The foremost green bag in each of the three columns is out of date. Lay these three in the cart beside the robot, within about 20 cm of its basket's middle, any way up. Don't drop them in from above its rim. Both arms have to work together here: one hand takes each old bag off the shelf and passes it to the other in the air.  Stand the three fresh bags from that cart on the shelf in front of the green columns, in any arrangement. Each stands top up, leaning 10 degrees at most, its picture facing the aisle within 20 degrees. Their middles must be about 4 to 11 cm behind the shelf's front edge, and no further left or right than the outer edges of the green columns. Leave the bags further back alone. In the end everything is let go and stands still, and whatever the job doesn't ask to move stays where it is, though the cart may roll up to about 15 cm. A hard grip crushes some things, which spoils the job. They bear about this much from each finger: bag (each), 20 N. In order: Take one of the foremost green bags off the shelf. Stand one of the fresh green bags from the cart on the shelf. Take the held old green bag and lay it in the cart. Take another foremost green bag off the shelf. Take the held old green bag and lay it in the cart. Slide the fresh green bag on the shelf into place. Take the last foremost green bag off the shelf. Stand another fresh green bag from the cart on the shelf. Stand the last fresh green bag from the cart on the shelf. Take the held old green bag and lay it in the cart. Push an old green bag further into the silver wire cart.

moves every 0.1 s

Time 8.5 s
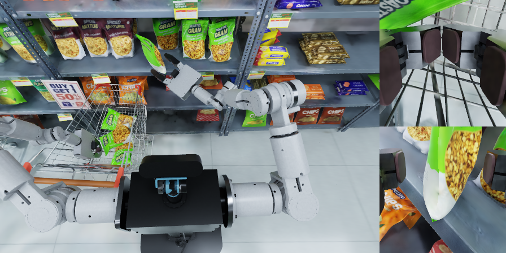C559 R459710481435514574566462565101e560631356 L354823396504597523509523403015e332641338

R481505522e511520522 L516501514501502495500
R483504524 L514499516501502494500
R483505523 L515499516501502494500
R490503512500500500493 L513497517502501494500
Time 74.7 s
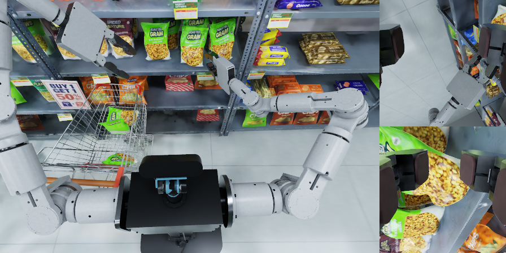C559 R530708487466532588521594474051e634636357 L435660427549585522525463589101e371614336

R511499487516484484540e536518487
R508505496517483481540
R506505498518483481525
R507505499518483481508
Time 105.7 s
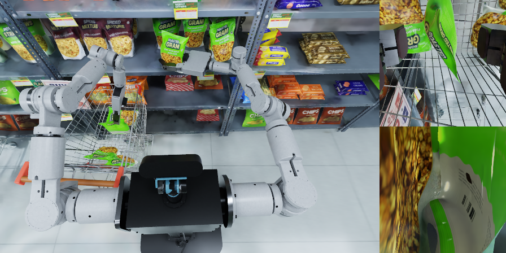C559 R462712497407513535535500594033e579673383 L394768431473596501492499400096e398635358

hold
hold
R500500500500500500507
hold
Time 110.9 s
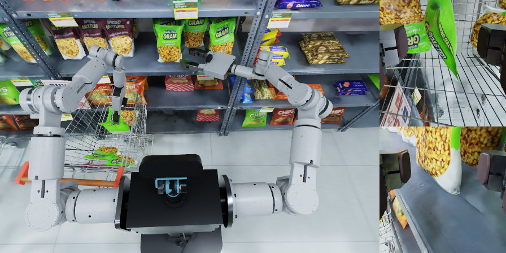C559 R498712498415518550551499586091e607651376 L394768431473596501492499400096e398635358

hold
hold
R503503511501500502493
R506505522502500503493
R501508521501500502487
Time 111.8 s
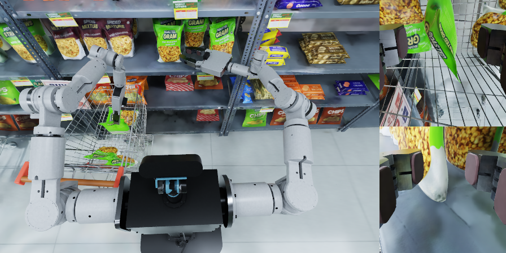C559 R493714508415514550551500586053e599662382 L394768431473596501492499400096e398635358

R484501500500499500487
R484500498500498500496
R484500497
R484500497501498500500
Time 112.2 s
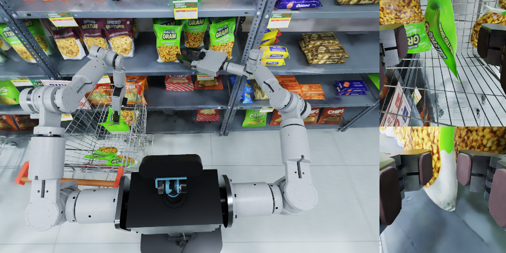C559 R487714508413513548549500587040e595664382 L394768431473596501492499400096e398635358

R484500496
R484500497500498500500
R484499497
R484500496500498500500
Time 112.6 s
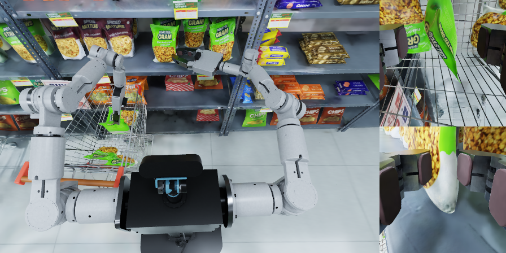C559 R480714506412513546546499589041e592665383 L394768431473596501492499400096e398635358

R485500496500498500500
R503500493500501499500
R523498490499504499500
R531495488499505499500
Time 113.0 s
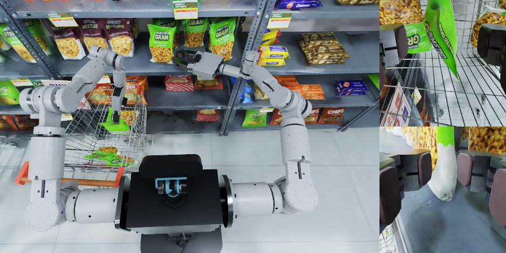C559 R483715502413515547548500588041e597659380 L394768431473596501492499400096e398635358

R531495485499506499500
R532493482498508498500
R532492478498509498500
R531490476498510498500
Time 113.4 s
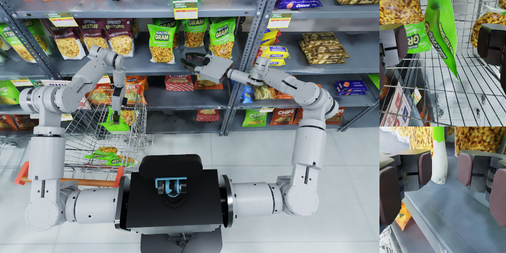C559 R497713494421519558559499581041e611644372 L394768431473596501492499400096e398635358

R530491474498511498500
R517494485499506499500
R504498496
hold
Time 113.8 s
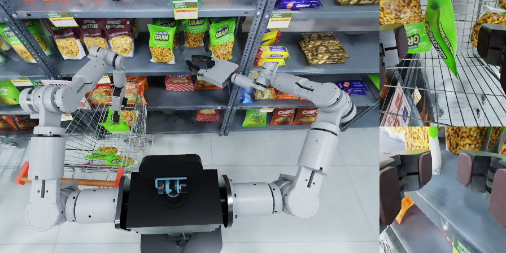C559 R503711490426521563565499576041e619636365 L394768431473596501492499400096e398635358

hold
hold
R509496496506504488493
R517493491512508476493
R517488488513508474487
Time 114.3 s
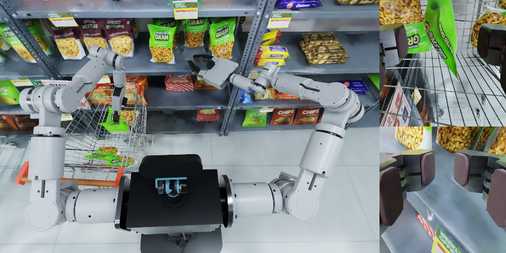C559 R508709488437528572567473569028e616628358 L394768431473596501492499400096e398635358

R517489488512509474493
R518491489512509474493
R518492489513509473491
R517494495511508471500
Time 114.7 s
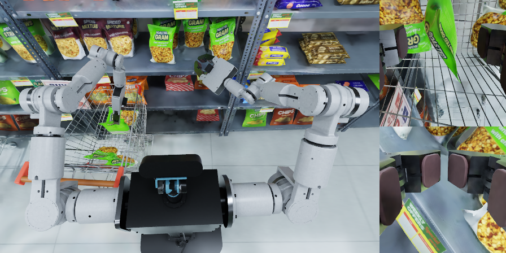C559 R516707484460533586558437551016e584611339 L394768431473596501492499400096e398635358

R514497501509507469500
R509500513506506469500
R506503521503505468500e437519484
R505504525501505468500e445527493
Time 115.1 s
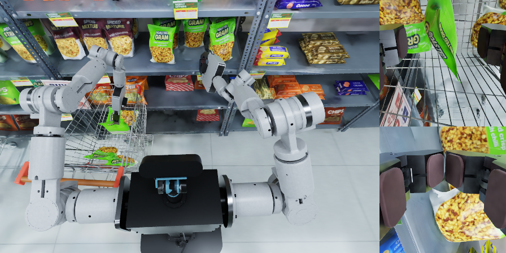C559 R522707491486538592526412540016e552614326 L394768431473596501492499400096e398635358

R504506525498504470500
R500503514498501483500
R497500504
hold
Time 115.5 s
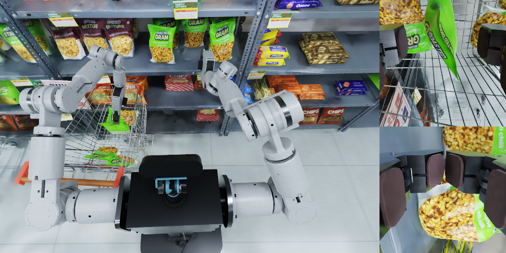C559 R522708496496540592508409540016e544620328 L394768431473596501492499400096e398635358

hold
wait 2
R504505514502501494500
R508509529504503489500
R505511533503502493500
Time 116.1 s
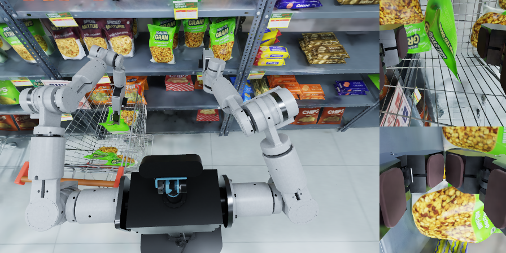C559 R524711503501539592502408538016e545624335 L394768431473596501492499400096e398635358

R502507538503500497500e513519540
R506510529e520512534
R509512524
R513507509500502500500
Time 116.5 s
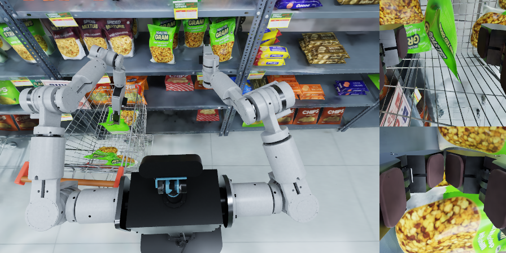C559 R527714515502537593501407537016e549629347 L394768431473596501492499400096e398635358

R518502495
R514499487500503500500e501492492
R513499483500505500500e501492492
R510500483499505500500
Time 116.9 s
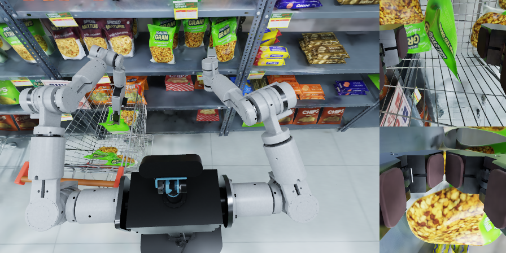C559 R534714510508537593503407537016e549627344 L394768431473596501492499400096e398635358

R512500484500505499500
R513499486500504500500
R514499487500504500500e505493496
R514498489500504500500
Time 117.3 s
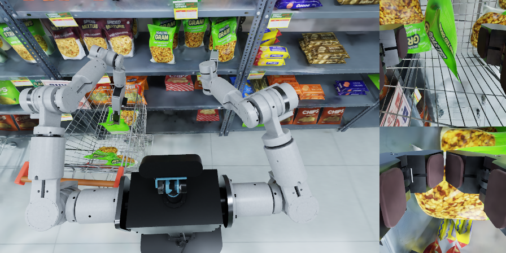C559 R541714504515537592505407536016e549625341 L394768431473596501492499400096e398635358

R512501489500503500500
R497496479
R481491468e503485483
R480488464503502507500e503483479
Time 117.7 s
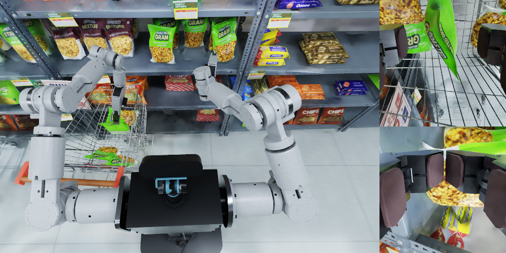C559 R539712493516536592509407535016e548621335 L394768431473596501492499400096e398635358

R485489464505504514500
R495489468508506518500
R502489473510508523500
R504492475510508524500e503492488
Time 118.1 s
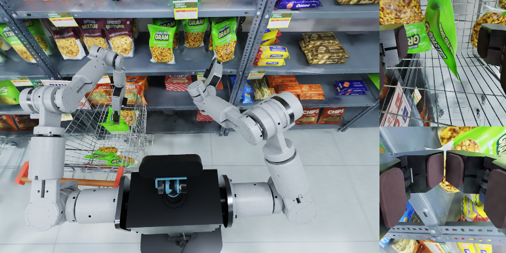C559 R538708480516531594543412522016e545617324 L394768431473596501492499400096e398635358

R505492476510508524500e506493493
R506498490511510523540
R508500504512511522540
R508506511512511522540e504518539
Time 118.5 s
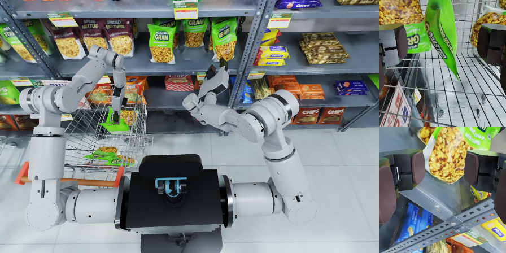C559 R542705478521521595574433498067e545619328 L394768431473596501492499400096e398635358

R510507515512512521540e505523545
R511510516512513522524
R510509517512513522508
R504506510507507512500e503517524
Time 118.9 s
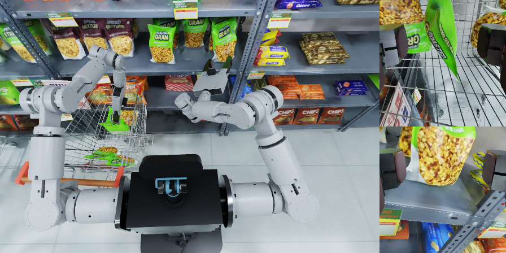C559 R546707485533513594589461475101e544628343 L394768431473596501492499400096e398635358

R500505502e505505510
R499503500
hold
hold
R492498502493494489493
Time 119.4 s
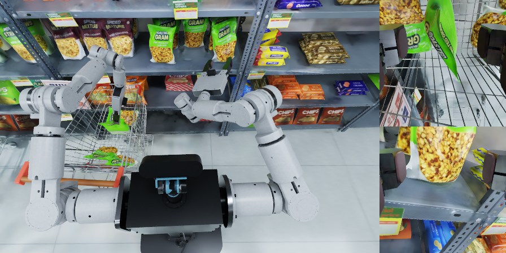C559 R545708485532514594588459476098e547629345 L394768431473596501492499400096e398635358

R484496505487488478493
R483493506487487476487e532481502
R483493506486487476487e538482507
R483497507485487477487
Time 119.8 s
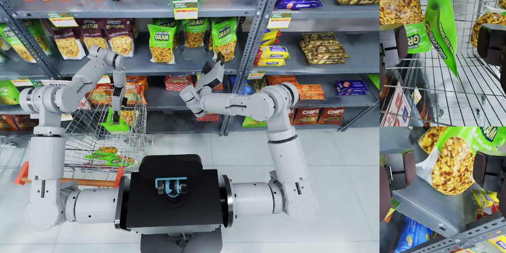C559 R537706488520523595566425505075e557622346 L394768431473596501492499400096e398635358

R484496508487487477487
R487499515488487476487
R489502522490488475487e523505518
R490504526491488475487e521511523
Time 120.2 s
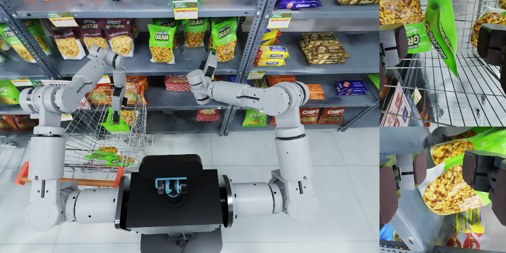C559 R531706495512532594527408528049e566621350 L394768431473596501492499400096e398635358

R489509527489488475487
R496509532493493484487
R502510536498497494487
R505512534499499498487
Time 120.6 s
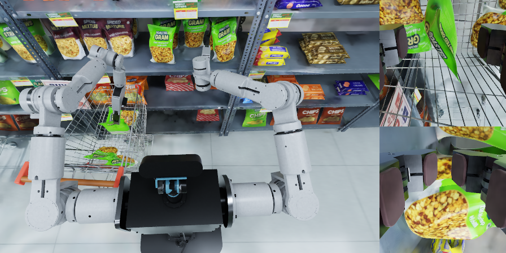C559 R528709508510536593504407536023e569628359 L394768431473596501492499400096e398635358

R506513533499500500489
R507512531
R508512529
R513507514500503500500
